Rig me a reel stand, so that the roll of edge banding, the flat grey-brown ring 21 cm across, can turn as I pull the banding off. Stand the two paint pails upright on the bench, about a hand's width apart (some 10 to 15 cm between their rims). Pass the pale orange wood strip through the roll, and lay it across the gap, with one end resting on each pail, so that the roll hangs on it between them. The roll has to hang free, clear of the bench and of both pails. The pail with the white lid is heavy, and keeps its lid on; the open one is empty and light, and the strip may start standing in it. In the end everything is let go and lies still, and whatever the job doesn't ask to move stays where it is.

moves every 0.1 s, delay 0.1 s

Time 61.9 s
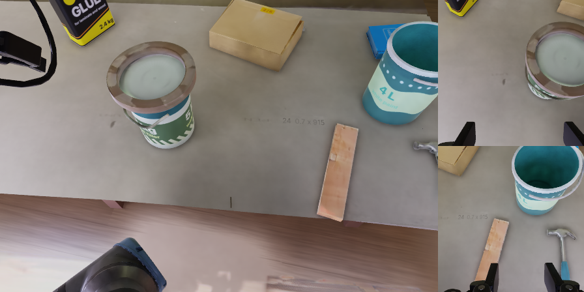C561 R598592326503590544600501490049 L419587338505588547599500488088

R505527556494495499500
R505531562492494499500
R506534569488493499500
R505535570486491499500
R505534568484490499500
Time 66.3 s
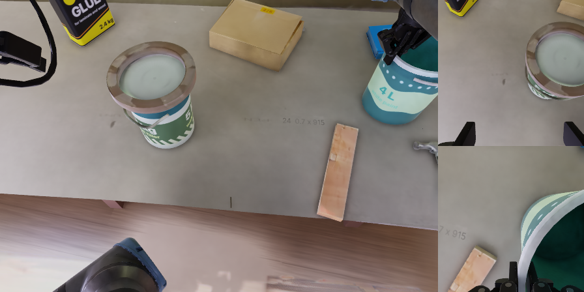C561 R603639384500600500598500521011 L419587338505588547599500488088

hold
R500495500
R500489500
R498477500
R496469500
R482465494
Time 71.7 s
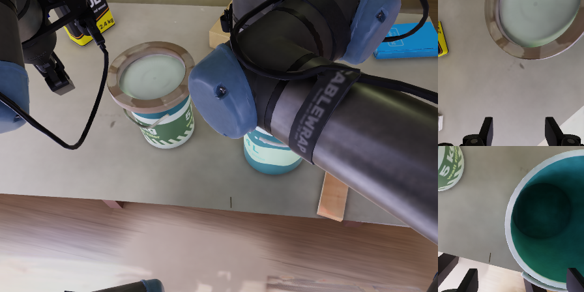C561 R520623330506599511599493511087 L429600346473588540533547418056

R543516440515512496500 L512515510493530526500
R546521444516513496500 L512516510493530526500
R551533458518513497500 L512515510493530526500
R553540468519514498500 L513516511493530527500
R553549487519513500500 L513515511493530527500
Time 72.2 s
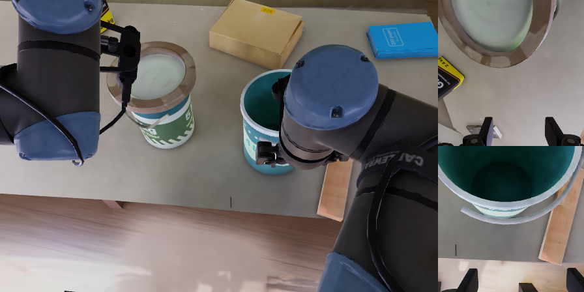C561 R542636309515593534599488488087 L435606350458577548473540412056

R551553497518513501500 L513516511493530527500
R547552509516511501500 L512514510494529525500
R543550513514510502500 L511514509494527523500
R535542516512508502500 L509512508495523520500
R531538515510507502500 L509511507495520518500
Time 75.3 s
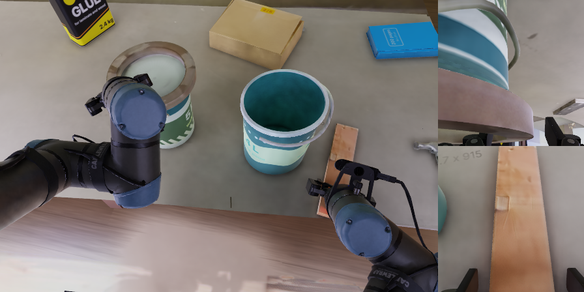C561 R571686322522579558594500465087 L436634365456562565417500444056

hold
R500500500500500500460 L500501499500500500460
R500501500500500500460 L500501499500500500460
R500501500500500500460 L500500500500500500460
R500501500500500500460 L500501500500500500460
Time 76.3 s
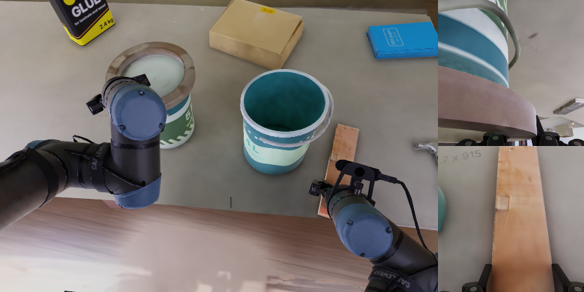C561 R571686322522579558594500465060 L436634365456561566417500444026

hold
hold
R500495500 L500496500
R500489500 L500490500
R500478500 L500478500
R499470501 L501468501
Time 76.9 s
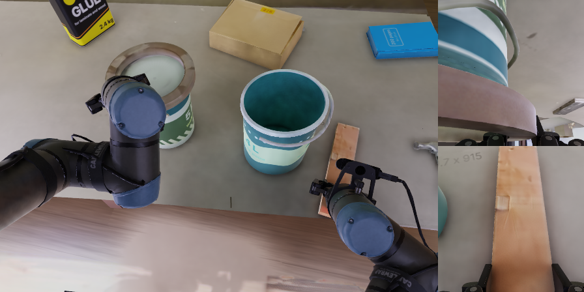C561 R571683322522579557594499465060 L436631364456562565417500444026

R499458501 L502455499500500498490
R499451501 L504448498499500495490
R499439501500498500490 L514444492497500484490
R499433501500496500490 L523446487494500474490
R499424502500491500490 L534460480492499465490
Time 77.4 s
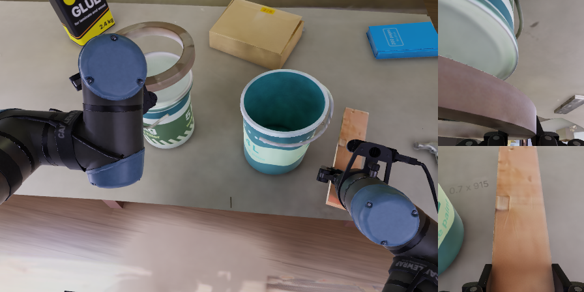C561 R570657322520579558595499468060 L442609361471574561419514444025

R500422502500487500490 L538472478491499462490
R500423504499476500490 L544491475490500460490
R500428505499468500490 L546497475490500459490
R500442509499461500490 L549510474490500460490
R500454511499460500490 L550515475490499460490
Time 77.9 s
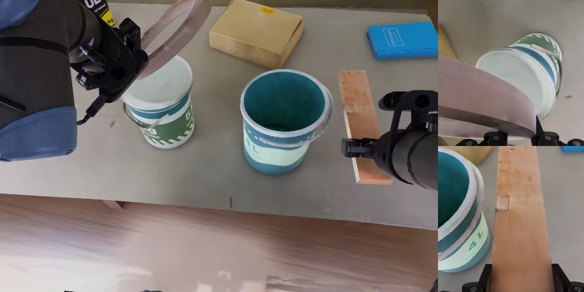C561 R570627324498580560600499505060 L460606351517586548437547439025

R500469515499459499490 L550524475491500462490
R499475516499459499490 L549526476491500463490
R498482519499460499490 L543527479492500469490
R497484520498460499490 L538525481493500473490
R496489521499462499490 L530522485495500479490
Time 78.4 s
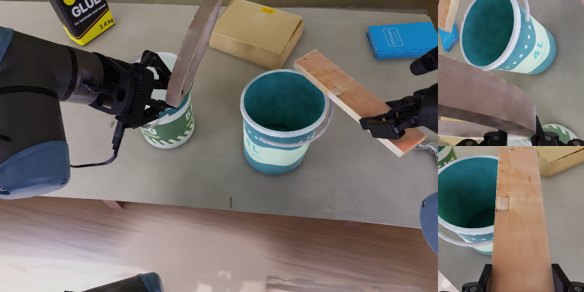C561 R569616332461582543573499568060 L482619339563569536469564430025

R495491521499463500490 L526519488496500482490
R494497520499469500490 L517512493497500488490
R494499519499472500490 L512509495498500491490
R494505514499479499490 L505503498500500496490
R496507512500482499490 L502501499
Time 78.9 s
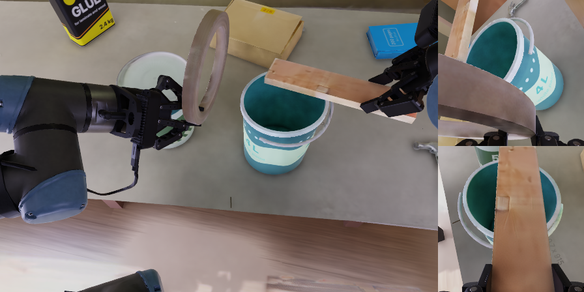C561 R567615339448582522538500592060 L489624336573560533480565427025

R497508508500488500490
R497507506500491500490
R499504503500496500490
R499502502
hold
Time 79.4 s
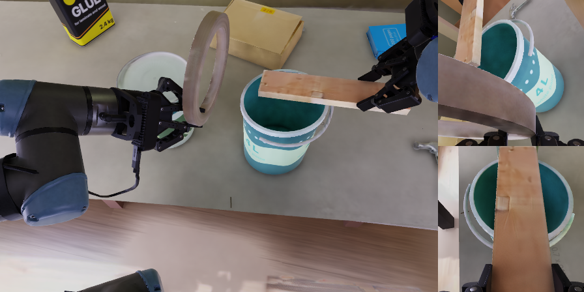C561 R566618342446583515526500596060 L489624336573560533480565427025

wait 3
R495501501 L501503502
R490502503 L502508504499499500490
R480504505 L504517507
R474505507 L504523508498499499490
R463507509 L506531511498499498490
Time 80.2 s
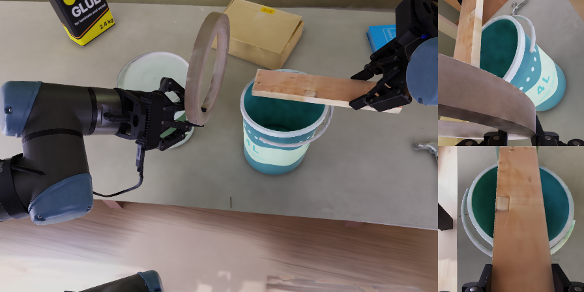C561 R560619343446583515526500596060 L490628339573560534480565427025

R457508511 L507536513498498497490
R448510513500501501490 L508539514498498498490
R443510515 L507537514498498498490
R441510516 L506531512
R441509516 L505527509498499498490
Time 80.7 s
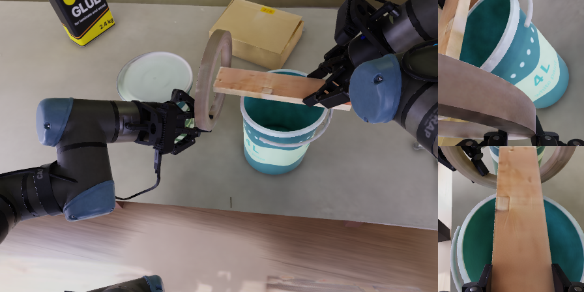C561 R537623349445582516527500596060 L493643345574558535485564425025

R444506516 L504518505
R444505515 L503514503
R451504514 L502510501
R456504512 L501512500
R471509508 L500518499
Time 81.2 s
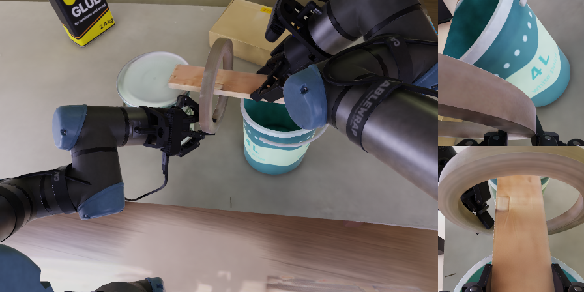C561 R512626356445582516527500596060 L494650347574557535485564425025

R481514505 L500523499
R493515502 L500528499
R497512501 L500529499
R500506500 L500527499
R500503500 L500522499
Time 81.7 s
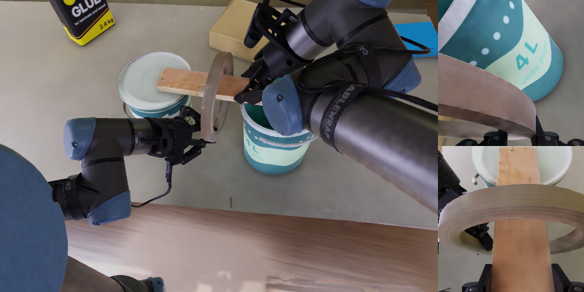C561 R509630358445582516527500596060 L494660347574557534485564425025

L500515499
L500511499
L500506499
L500503499
hold
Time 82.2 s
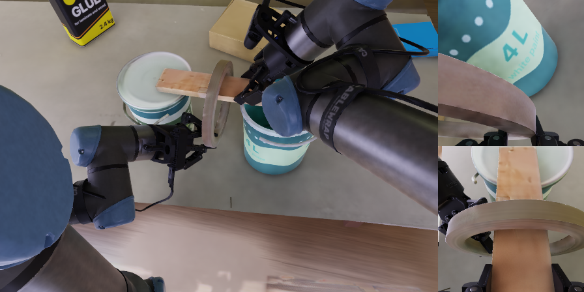C561 R509630357445582516527500596060 L494664347574557534485564425025

hold
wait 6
R500500500500500500527 L500500500499500500531
R500499500500500500527 L500500500499500500531
R500499500500500500527 L500500500500500500531
R500499500500500500522 L500500500500500500523
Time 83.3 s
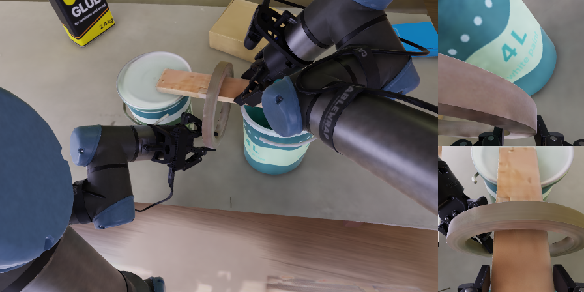C561 R509631357445582516527500596082 L494664347574558534485564424051

R500498500500500500509 L500500500500500500510
L499500499
R500495500 L496497499
R500492500 L493495497
R501482500 L487489493
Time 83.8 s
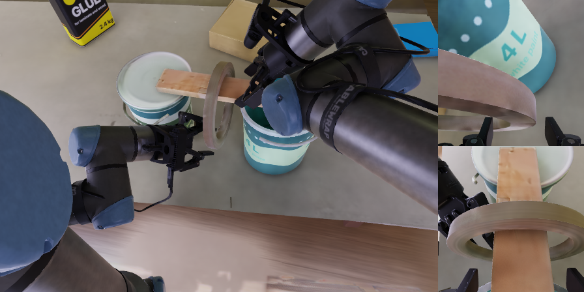C561 R509629357445582516527500596087 L492664346574558534485563424056

R501476500 L483485490
R510468498 L478479482
R518466495 L477476475
R525465493 L478474469
R525467493 L481475469
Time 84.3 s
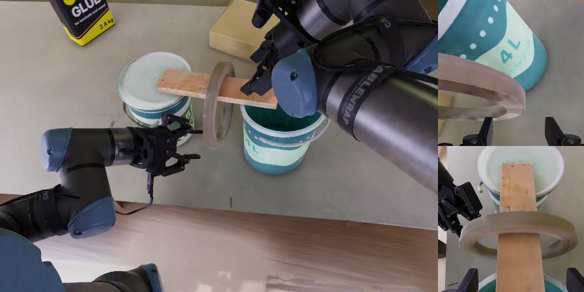C561 R514616356445582515527500596087 L483655338574558534485563424056

R523474494 L485480473
R520478495 L488484478
R513486496 L492489485
R509489498 L494492490
R504495499 L497496495
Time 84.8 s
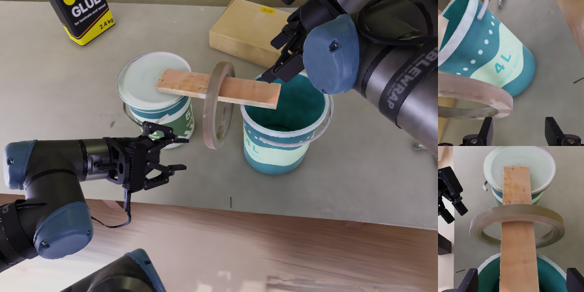C561 R522607354445582515527500596087 L478648328574558534485563424056

R503497500 L499498498
hold
hold
hold
hold
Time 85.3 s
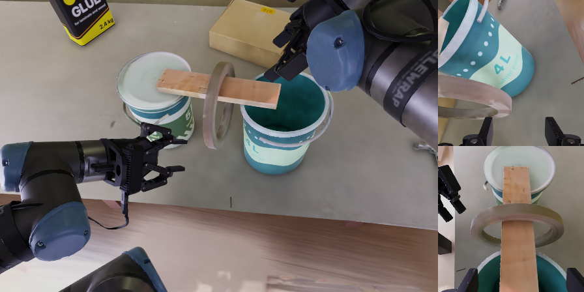C561 R522607354445582516527500596087 L478648328574558534485563424056

hold
hold
hold
hold
hold
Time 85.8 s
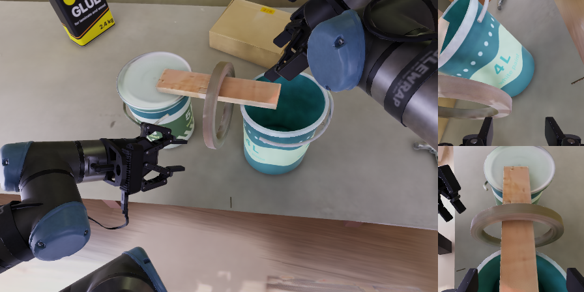C561 R522607354445582516527500596087 L478648328574558534485563424056

hold
hold
hold
hold
hold
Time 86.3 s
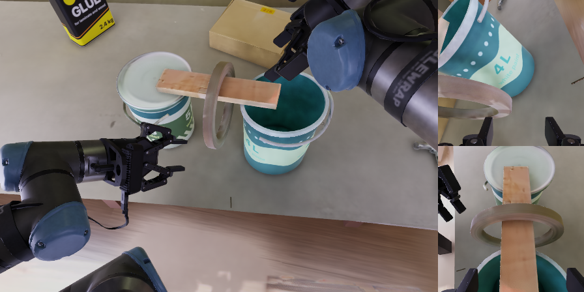C561 R522607354445582516527500596087 L478648328574558534485563424056

done
